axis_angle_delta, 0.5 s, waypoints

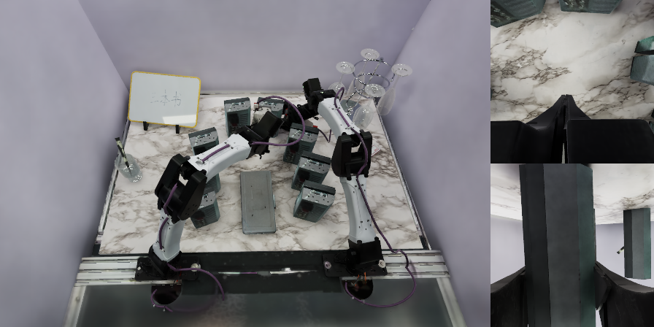R 547 -73 92, 13 69 -72, -98 21 2, 59. L 405 1 110, 67 -7 -74, -10 -99 0, 3. Camera -146 61 940, 50 -1 -87, -2 -100 1

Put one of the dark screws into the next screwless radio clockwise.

right position: 0.0 0.0 0.0; rotation: -0.77 0.59 -0.25 0.1; gripper: 4.8
left position: 4.4 -3.3 7.1; rotation: -0.34 -0.93 -0.13 20.5; gripper: 0.0
